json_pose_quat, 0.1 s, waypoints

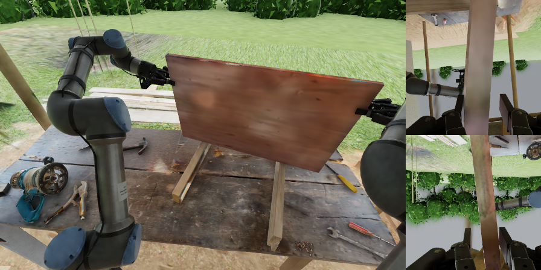R 537 -548 493, 24 96 -11, -97 24 -7, 33. L 677 166 460, -9 -97 -24, 99 -11 6, 42. Camera -113 -142 844, 74 16 -65, 22 -98 0
{"right": {"position": [0.537, -0.548, 0.493], "rotation": [0.541, -0.476, 0.571, 0.393], "gripper": 0.033}, "left": {"position": [0.677, 0.166, 0.460], "rotation": [0.430, 0.599, 0.510, -0.442], "gripper": 0.042}}

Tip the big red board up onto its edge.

{"right": {"position": [0.537, -0.548, 0.490], "rotation": [0.542, -0.478, 0.570, 0.391]}, "left": {"position": [0.678, 0.165, 0.460], "rotation": [0.429, 0.599, 0.510, -0.442], "gripper": 0.041}}
